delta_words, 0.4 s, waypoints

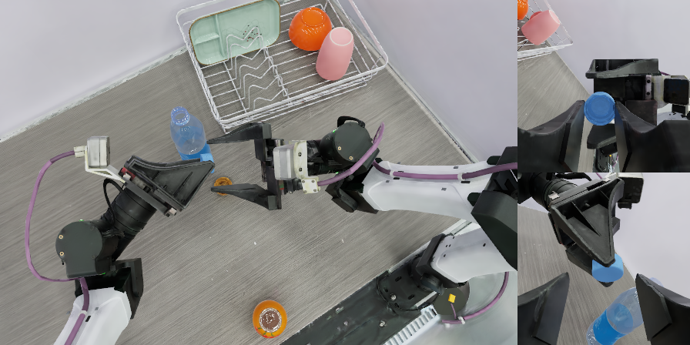R -64 522 194, -96 -20 -21, -9 -48 87, 71. L -90 512 196, 62 -17 77, 31 -84 -44, 31. Camera 758, 0 94 33, 100 0 0

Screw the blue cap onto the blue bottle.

R left 4 up 9 away 1 tipaway 1 ccw 1 tipleft 1 close 1 L down 1 tipaway 0 close 31
